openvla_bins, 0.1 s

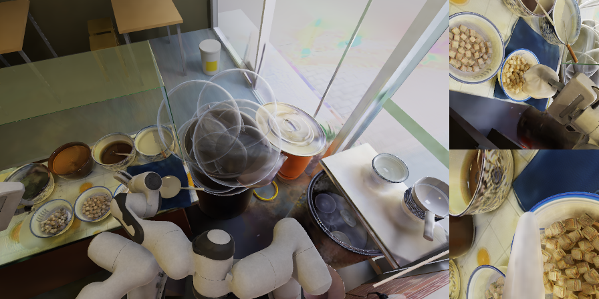R -448 179 1113, -62 20 76, 68 63 38, 12. L -696 202 827, 57 14 81, 57 -77 -27, 11. Camera 1219, 1 -56 -83

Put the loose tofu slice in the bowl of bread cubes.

126 129 132 128 128 128 42 128 128 128 128 128 128 43
